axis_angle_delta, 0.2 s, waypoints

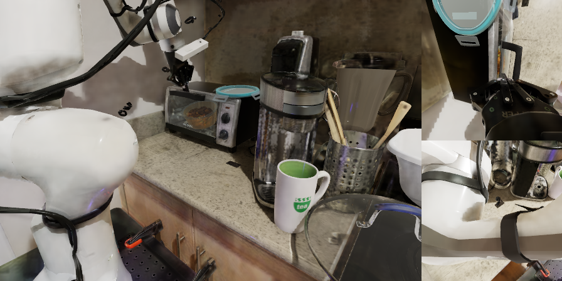R 564 340 221, 30 2 -95, -95 -3 -30, 0. Camera -73 -379 410, 68 62 -39, 67 -74 -1

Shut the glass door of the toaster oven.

position: 0.3 0.0 -0.8; rotation: -0.72 0.66 -0.20 1.1; gripper: 0.0
